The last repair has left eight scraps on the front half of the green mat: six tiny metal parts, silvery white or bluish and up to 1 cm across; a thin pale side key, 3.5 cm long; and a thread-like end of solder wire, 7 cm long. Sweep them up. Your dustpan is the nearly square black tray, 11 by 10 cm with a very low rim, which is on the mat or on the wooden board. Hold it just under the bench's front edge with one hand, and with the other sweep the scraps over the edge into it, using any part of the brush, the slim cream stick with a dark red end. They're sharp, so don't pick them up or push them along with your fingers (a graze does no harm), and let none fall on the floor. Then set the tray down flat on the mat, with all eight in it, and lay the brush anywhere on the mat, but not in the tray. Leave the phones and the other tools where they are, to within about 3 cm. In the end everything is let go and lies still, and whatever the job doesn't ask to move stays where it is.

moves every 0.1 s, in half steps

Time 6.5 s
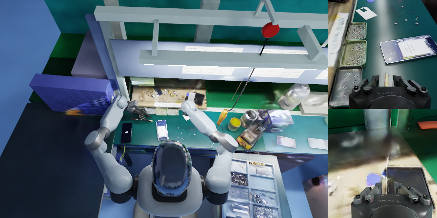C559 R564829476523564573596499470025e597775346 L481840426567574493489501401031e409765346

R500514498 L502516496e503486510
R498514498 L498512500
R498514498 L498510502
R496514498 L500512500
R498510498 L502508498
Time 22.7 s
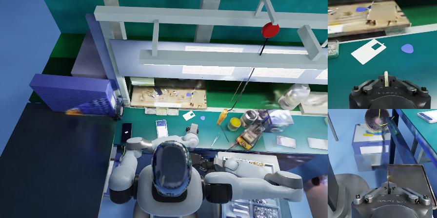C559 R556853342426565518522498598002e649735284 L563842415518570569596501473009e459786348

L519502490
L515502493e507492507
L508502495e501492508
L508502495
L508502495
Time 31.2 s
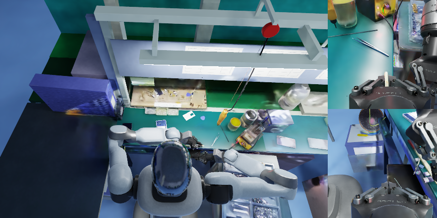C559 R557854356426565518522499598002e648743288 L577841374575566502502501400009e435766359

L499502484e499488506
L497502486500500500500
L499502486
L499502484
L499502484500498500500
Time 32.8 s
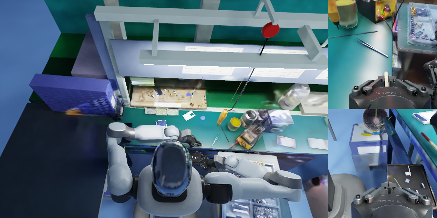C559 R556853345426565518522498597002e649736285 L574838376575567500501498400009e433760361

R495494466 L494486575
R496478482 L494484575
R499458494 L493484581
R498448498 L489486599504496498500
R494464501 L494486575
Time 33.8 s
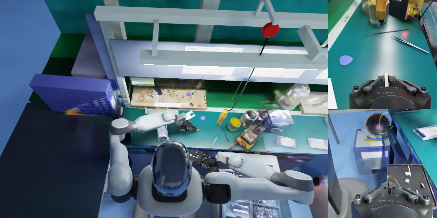C559 R556836342426565518522498598002e650720281 L569838405575566500501499400009e439756364

R498496498 L497496554
L495496555
L494494549
L496492543
L497492536
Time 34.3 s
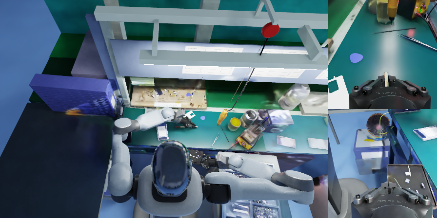C559 R556836342426565518522498598002e650720281 L568840412575566500502499400009e442757365

L498494528e506510497
L502496520e504512496
L503500514
L503500514
L503500516
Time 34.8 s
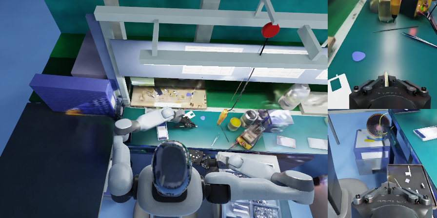C559 R556836342426565518522498598002e650720281 L568842414575566500501499400009e443759364

L501500514
L499500514
L499500512
L499500512
L499500512
L499500512
L499500512
L499500512
L499500512
L499500512
L499500512
L499500512
L499500512
L499500512
R501500530 L499500508502498500514
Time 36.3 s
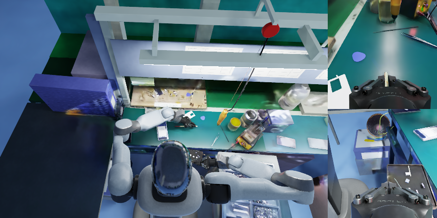C559 R556836342426565517522499598002e650721281 L568842414575566501501499400010e443759364

R501500560500502500499 L500500502500498500512
R503500578 L500498498500500500508
R505502576500504500499 L496480504
R505500580 L491462507
R507500578502504500499 L491450513
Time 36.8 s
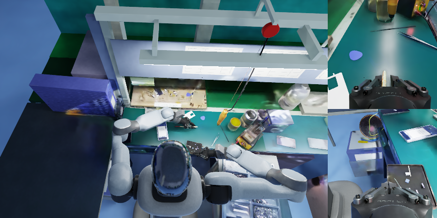C559 R556836359426565518524500597002e649732285 L567840412574567499501498400019e441758364

R507500578 L491438515504500498521
R506502574502504500499 L487436513504500498521e470488499
R504500570 L487440515504498496515e470490497
R504500548500504498499 L495454512
R503508534 L493458511504500498521
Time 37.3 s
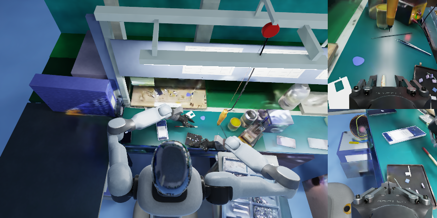C559 R556836374427565520526499597002e648741289 L564831411575566499501497400043e435755364

R502514526 L489454515504498498521
R502516524 L489452517504498498515
R504512520e494526503 L493460515
R503510516e494522501 L497462514
R503510512 L497468514
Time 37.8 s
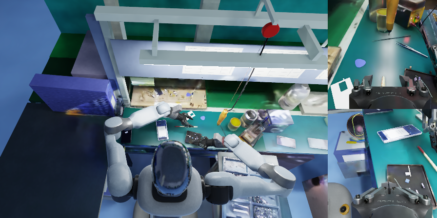C559 R557838378427565521526499596002e647747291 L561825412575566499501498400061e432752364

R503510508 L497472514
R503510506 L499478514
R500512504 L501480516
R500514504 L503482516
R500512502 L503482516
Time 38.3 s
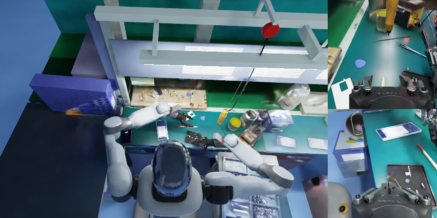C559 R557841379427565521526499596002e646748292 L560824412575566499501498400061e431751364

R502508500 L503482516
R500506500 L503482516
R500504500 L501488512
L501494508
R502504500 L500496504
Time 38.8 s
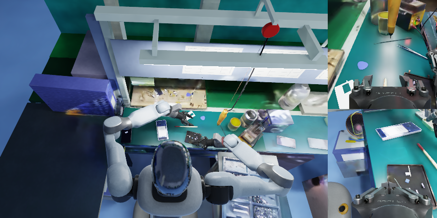C559 R557841379427565521526499596002e646749292 L561822413575566500502499400061e431751364

R502504500 L500496502
hold
hold
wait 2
R500502500500502500514
R500500500500502500511
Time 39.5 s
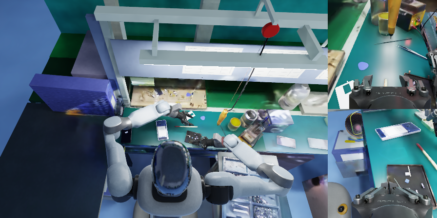C559 R556841380427565521527499596007e646748292 L561822413575566500502499400061e431751364

R508472495500500500512
R515446493500500500506
R517428488502500502526
R519426482502500502524
R522432478502498500539
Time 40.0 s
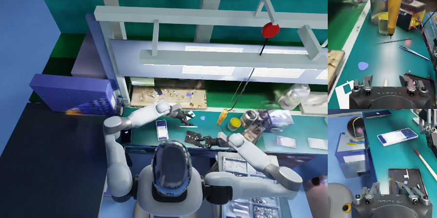C559 R562829376427565521528499596040e649738287 L561822413576566501502499400061e431751364

R520434476502498500527
R507458487502500502517
R498482496502498502505
R492492499
R494494501
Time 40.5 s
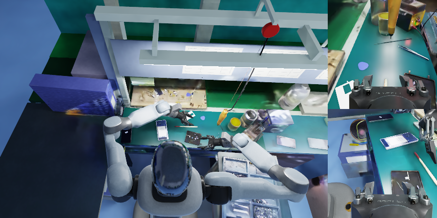C559 R565823373427565521527499596062e650730284 L561822413576566501502499400061e431751364

R496494502
R496494502
R496494502
R496496502
R498498500
hold
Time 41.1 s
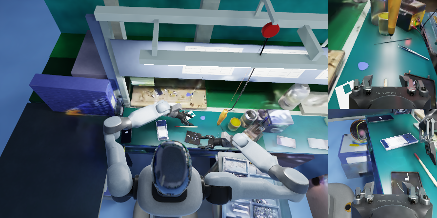C559 R564822373427565521526498596062e650730284 L561822413576566501502499400061e431751364

hold
hold
hold
hold
hold
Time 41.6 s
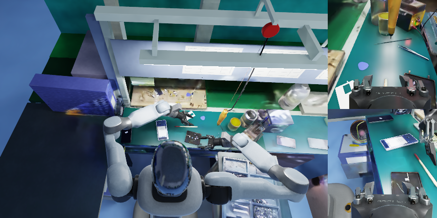C559 R564822373427565521526498596062e650730284 L561822413576566501502499400061e431751364

hold
hold
hold
hold
hold
